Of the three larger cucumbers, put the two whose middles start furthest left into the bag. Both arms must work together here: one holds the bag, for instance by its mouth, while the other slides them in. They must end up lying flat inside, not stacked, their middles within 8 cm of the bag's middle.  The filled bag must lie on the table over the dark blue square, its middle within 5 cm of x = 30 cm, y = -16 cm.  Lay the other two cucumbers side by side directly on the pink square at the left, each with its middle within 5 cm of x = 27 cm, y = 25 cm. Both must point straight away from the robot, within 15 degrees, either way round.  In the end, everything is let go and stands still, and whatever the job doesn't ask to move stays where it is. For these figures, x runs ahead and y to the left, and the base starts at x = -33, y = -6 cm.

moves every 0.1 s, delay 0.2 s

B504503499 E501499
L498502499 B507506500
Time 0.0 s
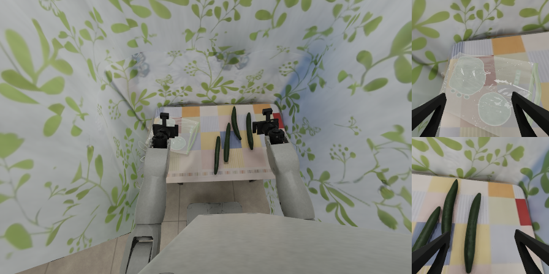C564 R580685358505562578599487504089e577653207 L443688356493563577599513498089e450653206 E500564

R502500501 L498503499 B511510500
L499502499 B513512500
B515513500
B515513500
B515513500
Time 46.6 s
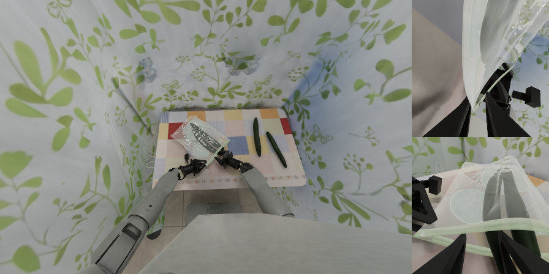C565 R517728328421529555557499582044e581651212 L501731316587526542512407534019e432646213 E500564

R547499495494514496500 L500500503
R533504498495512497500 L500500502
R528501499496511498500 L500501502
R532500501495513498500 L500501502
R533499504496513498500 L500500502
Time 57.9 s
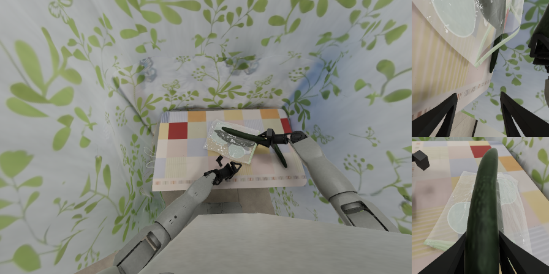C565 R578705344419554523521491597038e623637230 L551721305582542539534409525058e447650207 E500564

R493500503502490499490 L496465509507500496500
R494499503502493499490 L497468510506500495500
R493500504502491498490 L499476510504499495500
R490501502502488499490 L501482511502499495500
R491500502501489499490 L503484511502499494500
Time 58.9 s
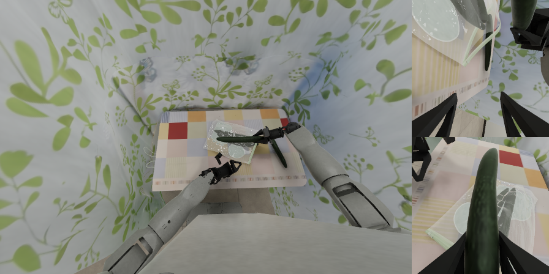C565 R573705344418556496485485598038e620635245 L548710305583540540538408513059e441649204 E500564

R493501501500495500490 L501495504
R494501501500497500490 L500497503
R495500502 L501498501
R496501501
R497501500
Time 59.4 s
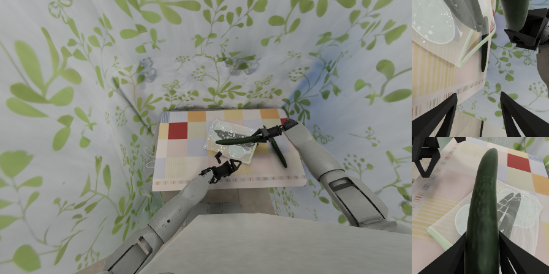C565 R571705344418557490477484596038e618635249 L548708307583538541536408513059e441649204 E500564

R497501500
R497501500
R498501500
hold
hold
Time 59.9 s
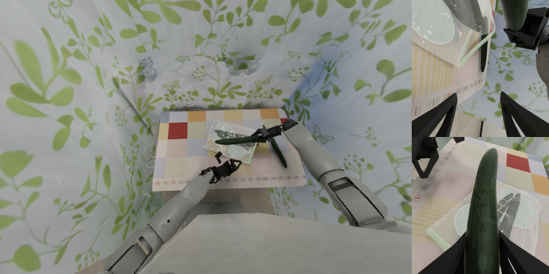C565 R570705344418557490478484596038e618635249 L548708307583538541535407513059e441649204 E500564

hold
L500499501501500500500e499500501
L499497504504501501500e499500503
L499495508507503502500e499500506
L499493512511504503500e499500509
L498491515514505505500e498500511
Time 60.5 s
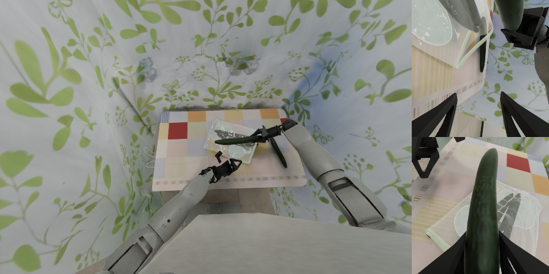C565 R570705344418557490478484596037e618635249 L548707308584537541536407510059e441649205 E500564

L497489518516506506500e496500513
L497487520518507506500e496499515
L498484521521509507500e496499518
L498484521522510508500e495498519
L499483519523512508500e495498520
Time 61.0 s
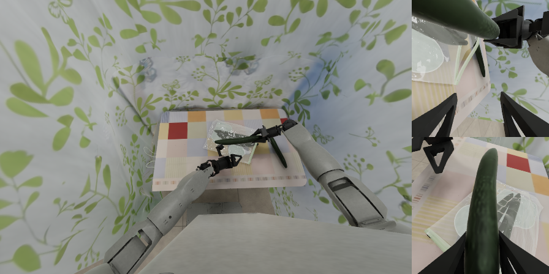C565 R570705344418557490478484596037e618635249 L547701315585533541544412481059e439648211 E500564

L499484518524513509500e495498521
L498485517524514510500e495497521
L497487516524515511500e494496522
L496489515524515512500e494496522
L495491514523516513500e494495522
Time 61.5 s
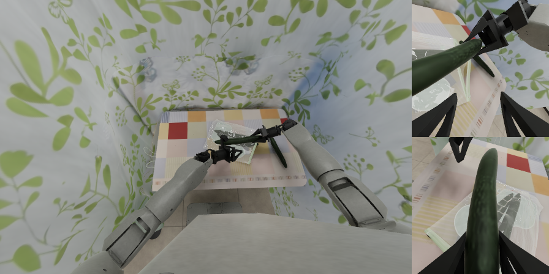C565 R570705344418557490478484596037e618635249 L547693323588532534547437438059e437647220 E500564

L493493513521517514500e495495522
L491495513520516514500e495495521
L489497514519515514500e494494520
L487500513517515515500e494494519
L485502512516514516500e495494518
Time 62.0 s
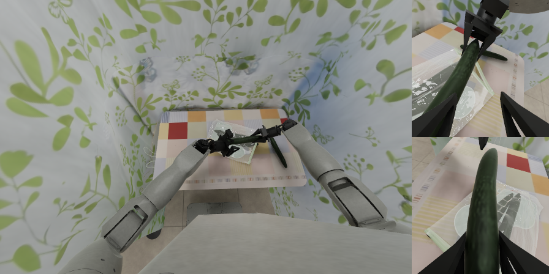C565 R570705344418557490478484596037e618635249 L543690329587544522534477409059e435645231 E500564

L484502514515513515500e496494517
L484502512512512514500e496495515
L485502512510510512500e497495513
L486502511509508511500e497496511
L488503509507506509500e497496509
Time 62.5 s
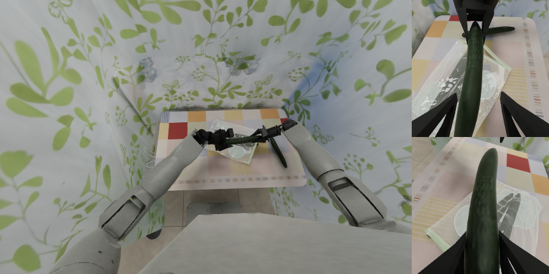C565 R570705344418557490478484596037e618635249 L536691335577562515513507401059e432643239 E500564

L491503506505504507500e497497506
L494502503503503504500e498498504
L497501501e499499501
hold
hold
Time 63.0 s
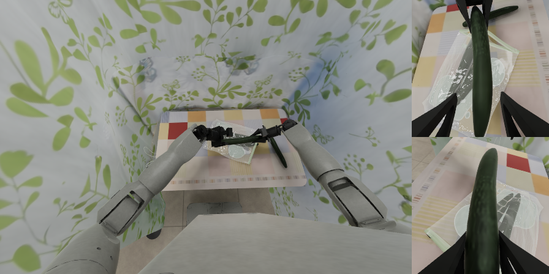C565 R570705344418557490478484596037e618635249 L531692338570570515504517401059e431641242 E500564

L500502499
hold
L504513499
L509524498
L511531498
L514529499
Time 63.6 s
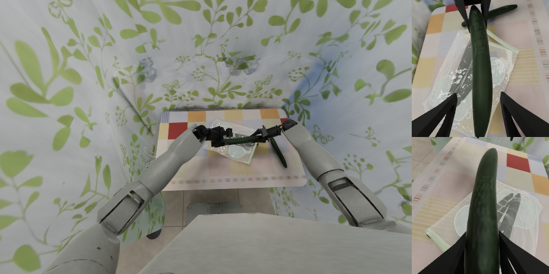C565 R570705344418557490478484596037e618635249 L531694338570570515503518402059e432641242 E500564

L511522502500499500495
L507516503500499500495
L504507503500500500460
L502501502500500500460
L501499501500500500461
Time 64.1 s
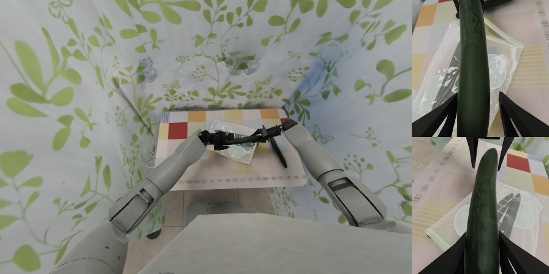C565 R570705344418557490478484596037e618635249 L535706338570570515504516401047e438643243 E500564

L501500500500500500465
L501501500500500500465
L501500500500500500465
R500500501500500500518
R500500500500500500518
R500499500500500500516
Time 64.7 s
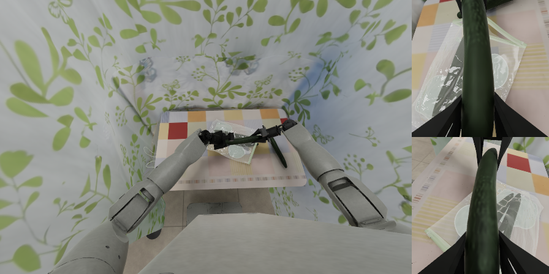C565 R570705344418557490478484596038e618635249 L535706339569570515504517402037e439643243 E500564

R500502497 L502498500
R500502498 L502497500
R500502498 L502497500
R500502498 L502498500
R507492498 L492499499499495499490
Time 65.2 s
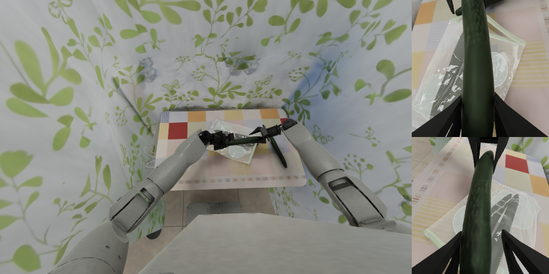C565 R570705345418556491478483596054e618634249 L535707339569571515504517401037e438643243 E500564

R514482498 L483499499499490499490
R523477496500504500500 L470501498499485499490
R534479493500509499500 L459509493497483500490
R528491487498508499500 L466510492497487500490
R521502483497509500500 L468509492497488501490
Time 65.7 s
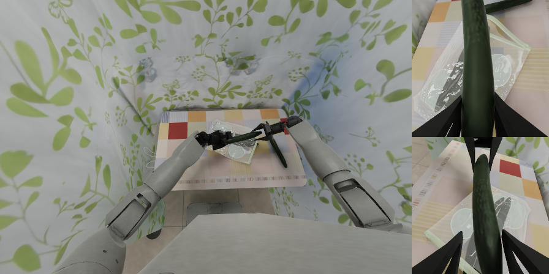C565 R573695347416555495482481597054e622633246 L530704339569569524518516403037e436644237 E500564

R517502485498513501500 L466505494498486500490
R513501485498512501500 L470501496499487499490
R516504481497512501500 L467505493498488500490
R522502484498514501500 L462508492498486500490
R521501487498513500500 L466505494499487499490
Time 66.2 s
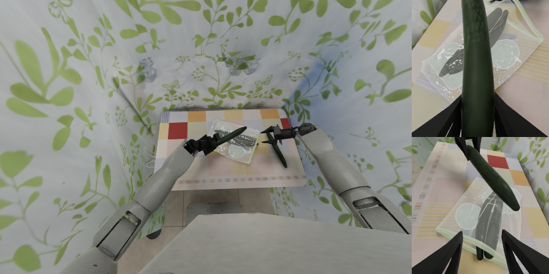C565 R583694341416554510502484599054e630632232 L514706337562569537540512409037e431645223 E500564

R517504483497512500500 L467507491498488500490
R517503484497514501500 L465507490497486500490
R515503484498512501500 L468504493498487500490
R516506483497512501500 L468506492498488500490
R517506485497514501500 L466506493498486499490
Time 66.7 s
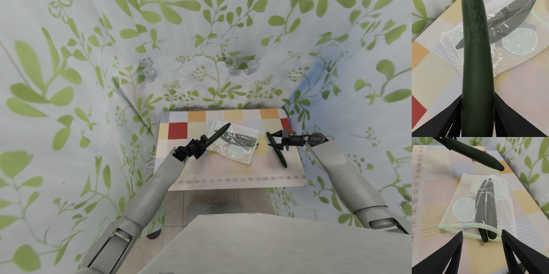C565 R592693337421553529526487596054e635631218 L497708335553569549561509421037e428645211 E500564

R515505486498512501500 L469505494498487499490
R514509483498512501500 L469509492498487500490
R516510484498514501500 L469510491498487500490
R514510485498512502500 L474508493498488499490
R513515483497513502500 L471512493497487499490
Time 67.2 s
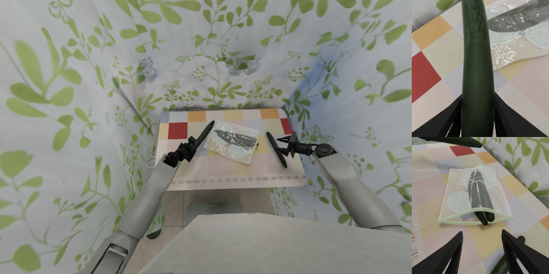C565 R602695332429553546548489587054e636630205 L481709333541570558578506437037e429645200 E500564

R517517483497515502500 L468514493498485499490
R514515484498512502500 L473511495499488500490
R513519483498512502500 L475515492498488500490
R517522485498515502500 L471517493497486499490
R515519487498513502500 L475515495498487499490
